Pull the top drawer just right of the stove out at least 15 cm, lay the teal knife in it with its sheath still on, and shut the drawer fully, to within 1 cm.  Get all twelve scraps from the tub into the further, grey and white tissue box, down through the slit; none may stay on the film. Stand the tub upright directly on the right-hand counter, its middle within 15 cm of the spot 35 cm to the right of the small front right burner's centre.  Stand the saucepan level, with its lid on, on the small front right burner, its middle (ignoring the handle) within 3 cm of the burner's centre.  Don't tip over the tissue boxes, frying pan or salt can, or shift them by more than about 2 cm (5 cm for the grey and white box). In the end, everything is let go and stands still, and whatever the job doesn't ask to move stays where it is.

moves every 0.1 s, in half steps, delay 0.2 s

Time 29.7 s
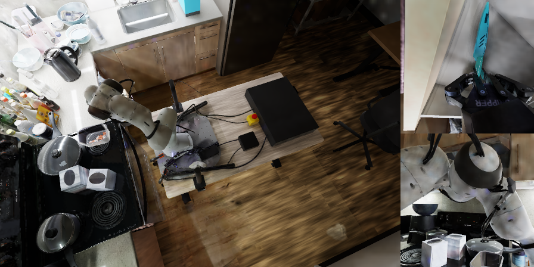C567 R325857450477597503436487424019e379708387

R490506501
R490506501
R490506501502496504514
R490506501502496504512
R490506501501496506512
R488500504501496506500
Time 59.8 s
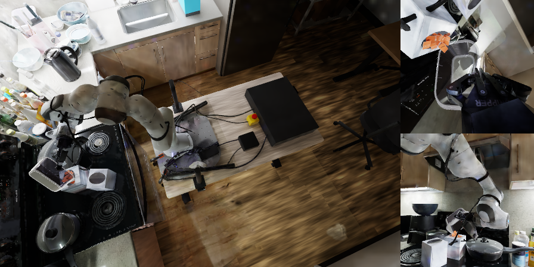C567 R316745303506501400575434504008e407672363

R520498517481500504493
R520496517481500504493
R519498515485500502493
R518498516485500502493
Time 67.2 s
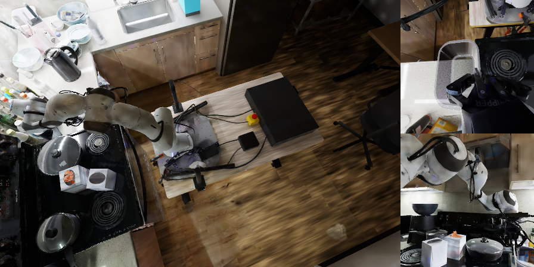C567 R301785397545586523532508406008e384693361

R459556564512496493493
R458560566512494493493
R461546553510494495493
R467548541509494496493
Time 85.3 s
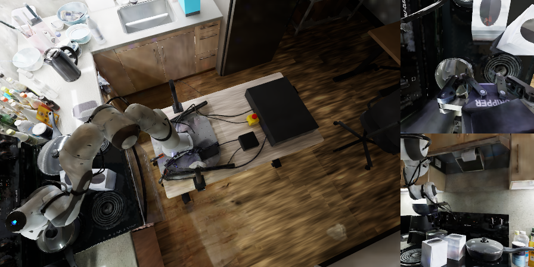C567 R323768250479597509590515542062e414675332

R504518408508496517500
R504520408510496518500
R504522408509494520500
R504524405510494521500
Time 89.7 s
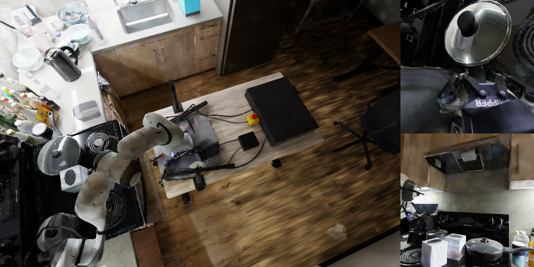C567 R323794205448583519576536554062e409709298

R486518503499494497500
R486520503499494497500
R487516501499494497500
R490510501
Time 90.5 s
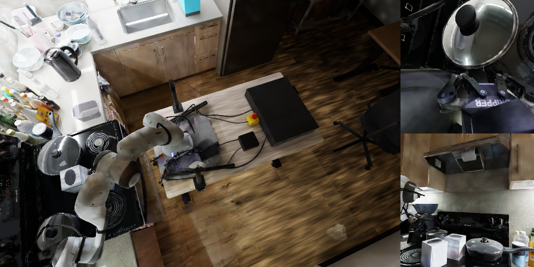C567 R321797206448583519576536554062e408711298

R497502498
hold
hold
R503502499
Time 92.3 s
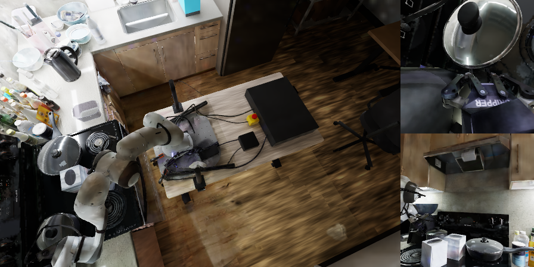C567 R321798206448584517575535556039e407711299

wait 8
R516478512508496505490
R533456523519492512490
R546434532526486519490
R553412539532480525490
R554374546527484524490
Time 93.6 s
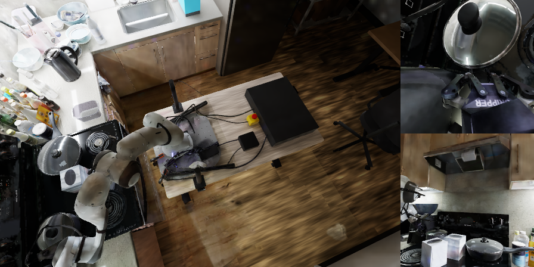C567 R322797207447583519575534557039e408710298

R546342554521488523490
R527360546514492519490
R521350552511492516490
R520344558513494518490
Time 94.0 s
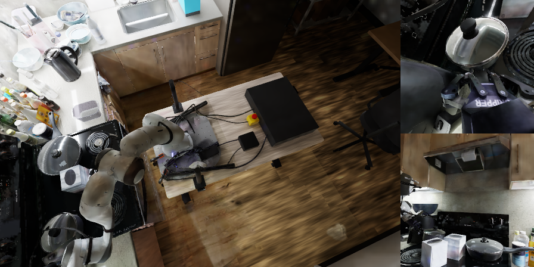C567 R331788210441577525570532564039e414702300

R522330562514494519490
R516352549513492518490
R520344546511490519490
R511378535511490516490
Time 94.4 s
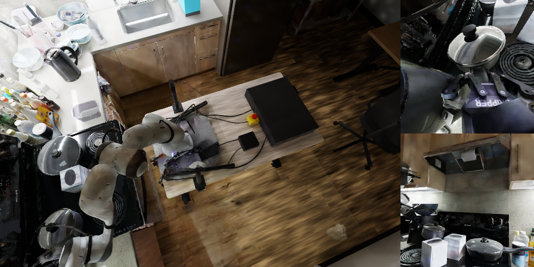C567 R335774216440575528570533563039e419692305

R503406528510490514490
R494430520509488513490
R490444512510488511490
R487448509509488513490
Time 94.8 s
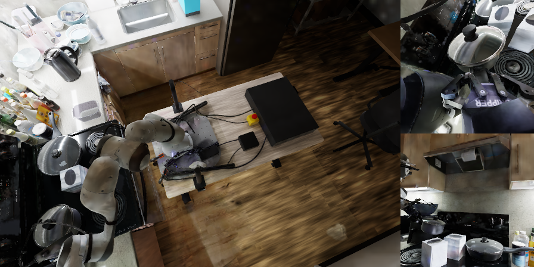C567 R338763220438573530570534563039e422686309

R487444506509488513490
R488446504505490510490
R495458504505492508490
R500476504
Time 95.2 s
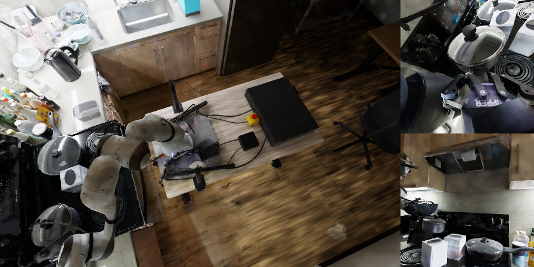C567 R337760221435570530567534566039e423685310

R501494503
R502506501
R498510499
R497508498
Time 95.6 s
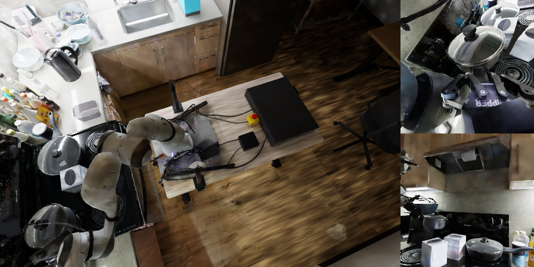C567 R337755222432568529564535568039e425682312

R496504495
R497502493
R497502493
R498502492
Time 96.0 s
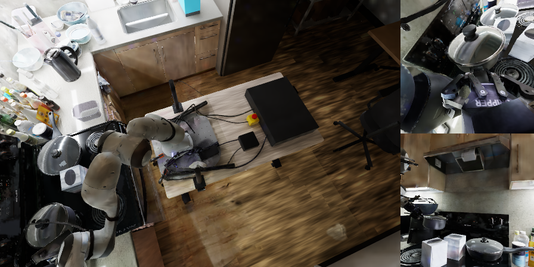C567 R337756222433568529564534569039e425682312

R498502522502502501490
R500500552507502504490
R502500582510504506490
R508498581507504507490
R513492594507504507490
R515488602507502507490
R518488613509502508490
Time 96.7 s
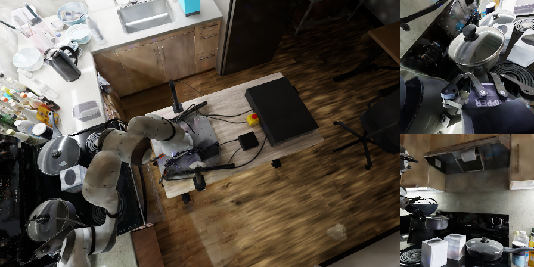C567 R336757229431564533564532570039e426680315

R517490596507502507490
R517492599504502505490
R518494602
R518494609499502502490
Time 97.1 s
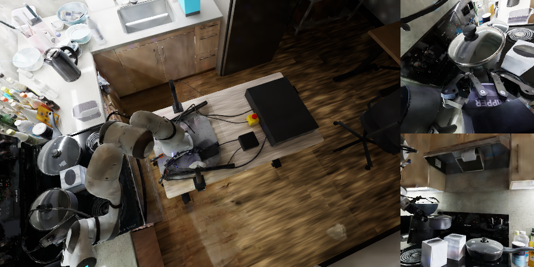C567 R336756242429560537563531571039e428675321

R516494591
R516492593
R518494595
R517494603494500501490
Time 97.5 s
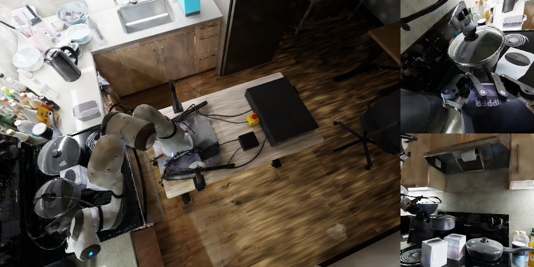C567 R337756254429559540564530571039e431670328

R518494587
R518494590
R519492593494502501490
R519492600
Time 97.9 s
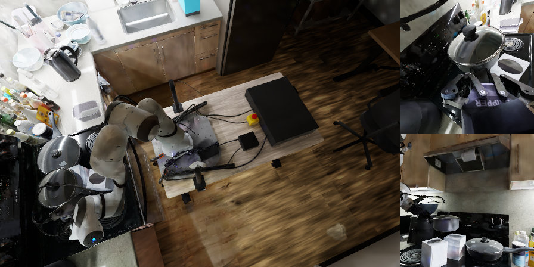C567 R338756266430558541565529570039e434666337

R517492585
R516492586494500501490
R518492590494500501490
R517492599493502503490
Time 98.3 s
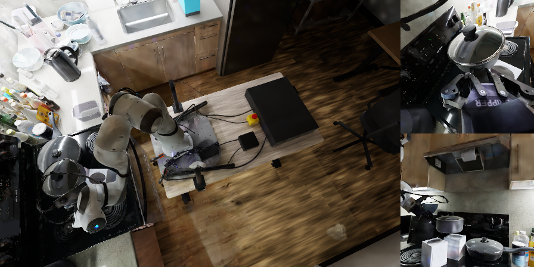C567 R339757279430558542566529569039e438664345

R517490582493500503490
R517488585493500503490
R518488587493500503490
R518488597493502503490
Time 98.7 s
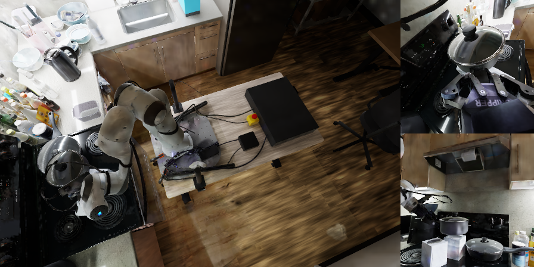C567 R339757291431558542567529569039e442662353

R516488579494500501490
R517486582494500501490
R517486585
R516486593496500502490
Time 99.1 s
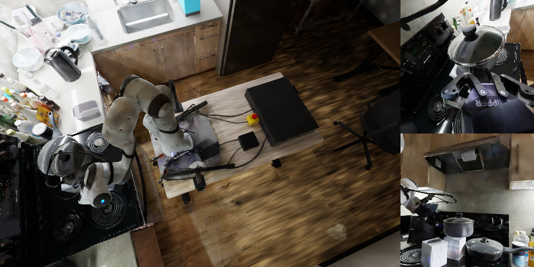C567 R341757303431559543568529567039e447661361

R514484578
R515484581
R515482583
R514482592496498502490
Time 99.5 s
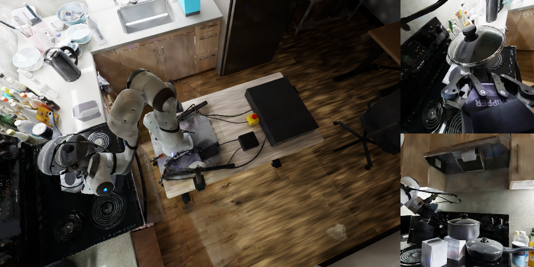C567 R342758315432559544569530566039e452662369

R513482577
R514490578
R513498580496498502490
R513506587
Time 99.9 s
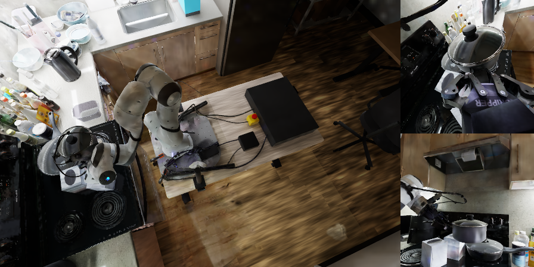C567 R342758327433559545570530565039e457663377

R511502569
R511520557
R510538544
R507556540
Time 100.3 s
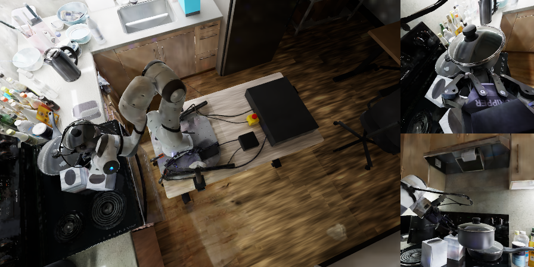C567 R344761339433559545570530565039e462665382

R505544529
R502554523
R498562515498504503490
R494576513
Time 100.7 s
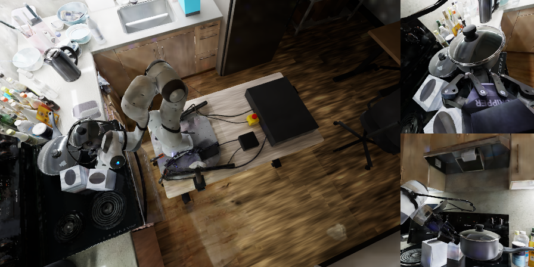C567 R345770345432559543569530567039e463666383

R492564509
R490566505
R489560502496504502490
R487554501495504504490
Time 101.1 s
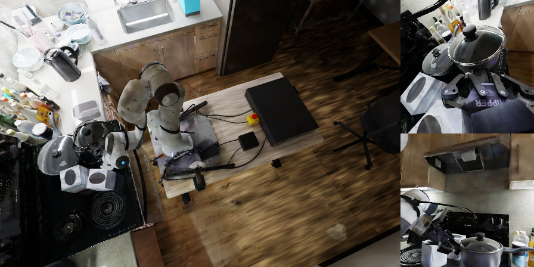C567 R346780347432559543568530567039e458664377

R485540502496504502490
R483532501496506502490
R481526500496506502490
R481522500495506504490
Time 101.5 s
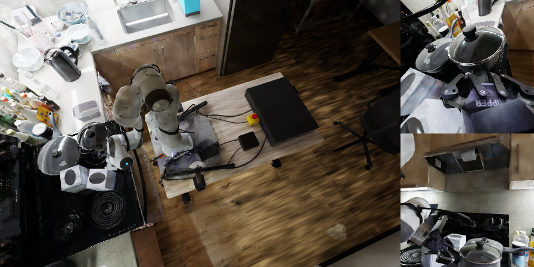C567 R347789347432559543568529567039e450662371

R483518501497506505490
R483514501498506503490
R486514500496506502490
R487512499496504502490
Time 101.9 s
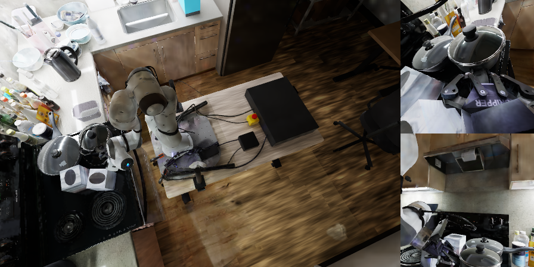C567 R347793347432559543568530567039e446662367

R487514499495504504490
R488510500497506505490
R487506501498506503490
R487500501498506503490
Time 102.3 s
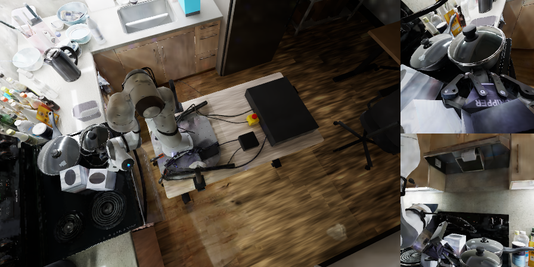C567 R346796347431559543568530567039e443662364

R490500501498506503490
R493498500496506502490
R494498501496506502490
R494498501
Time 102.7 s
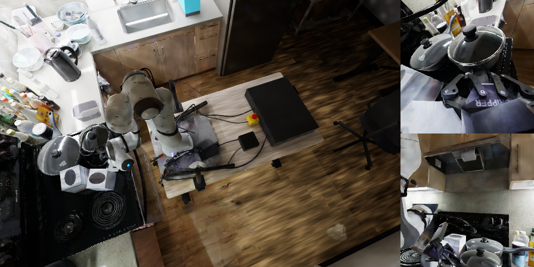C567 R346796347431558543568530567039e441662363

hold
hold
hold
hold
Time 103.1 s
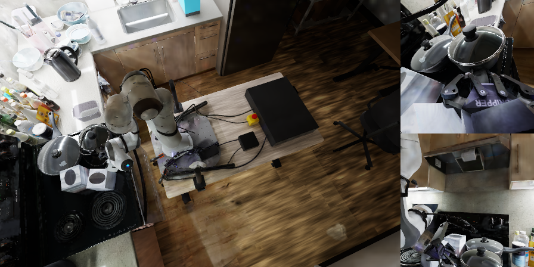C567 R345796347431558543568532566039e441662362

hold
R504504500
R504508500
R504510500
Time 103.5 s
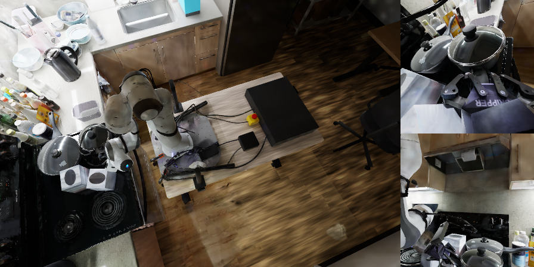C567 R344796347431558544569532565039e441662362

R504514500
R504516500
R504520500
R504518500
R504518500
R506518502
R506518502
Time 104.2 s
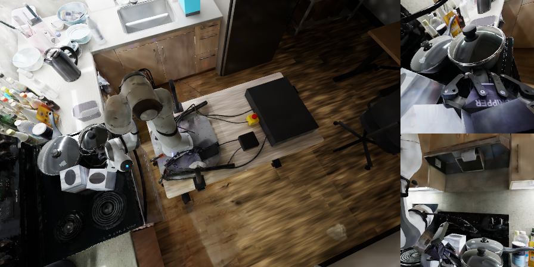C567 R344796347431558544569532565039e440662361

R506518502
R506518502
R506518502
R506518502
R500500500500500500490
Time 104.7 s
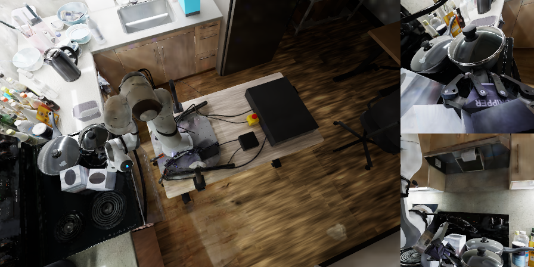C567 R344796347431558544569532565039e440662361

hold
hold
hold
R500500500500500500523
R500500500500500500523
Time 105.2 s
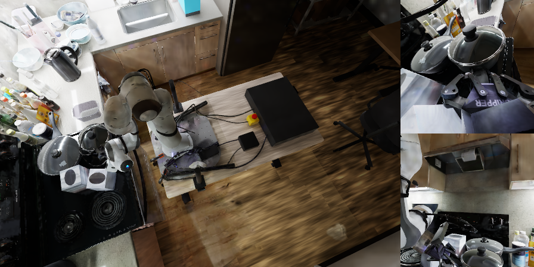C567 R344796347431557544568533565039e440662361

R500500500500500500523
R502502501501500498516
R506504502501500498507
R506504502
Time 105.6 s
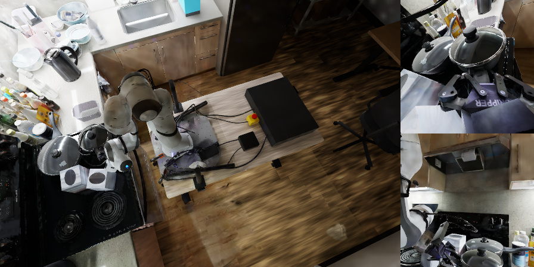C567 R343796347431557544568533565059e440662361

R506504502
R506504502
R506502502
R504502500
R504500500
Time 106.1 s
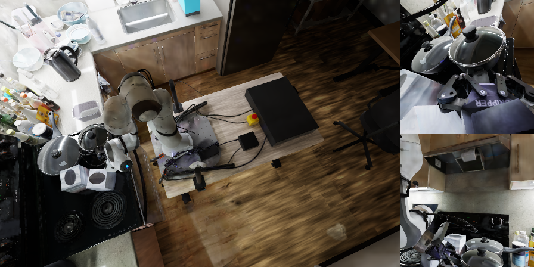C567 R343796347431557544569533565062e440662361

R504500500
R504500500
R504500500
R512478496
R520454491
R522416488495498492500
R522384488490498486500
R521350492482498476500
R523332493474496469500
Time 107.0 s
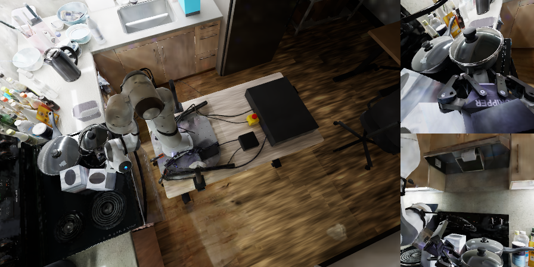C567 R345793346433559545571530564062e445662365

R518370497476494478500
R512412503483492489500
R509458508492494497500
R509488508
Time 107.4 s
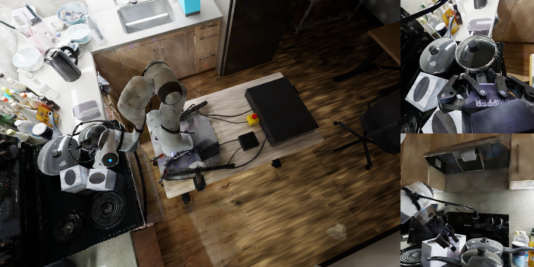C567 R347773344442572539575526561062e462665381

R505498508
R500494507
R497492508
R496490507
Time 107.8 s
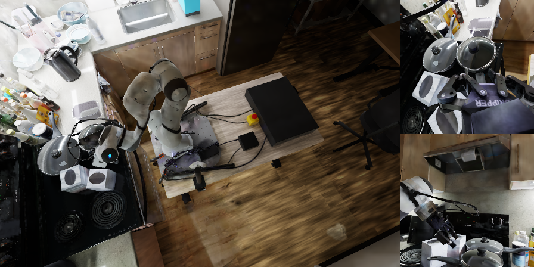C567 R348771344442573537574527562062e467667386

R497490505
R497492501
R498496499
hold
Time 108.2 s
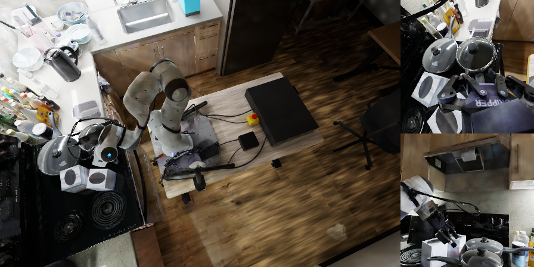C567 R348770345443573537574527562062e468668386

hold
hold
hold
hold
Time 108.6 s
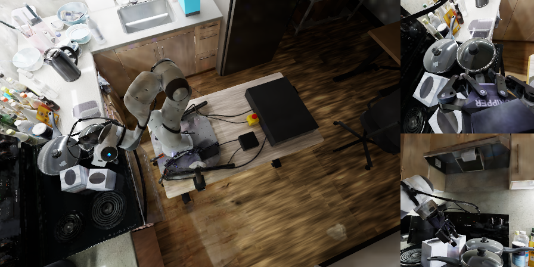C567 R348770345442573537574527562062e469668387

hold
hold
hold
hold
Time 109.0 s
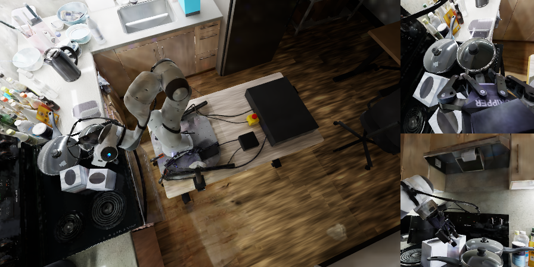C567 R348770345442573537574527562062e469668387

hold
hold
hold
hold
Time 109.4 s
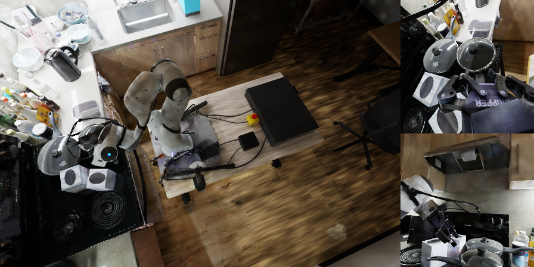C567 R348770345442573537574527562062e469668387

hold
hold
hold
hold
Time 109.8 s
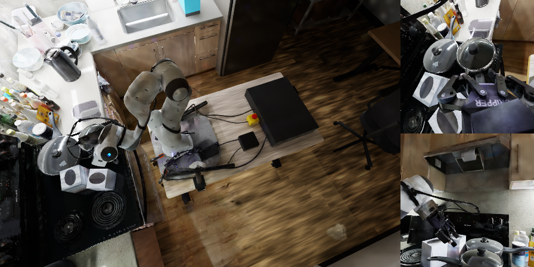C567 R348770345442573537574527562062e469668387

done
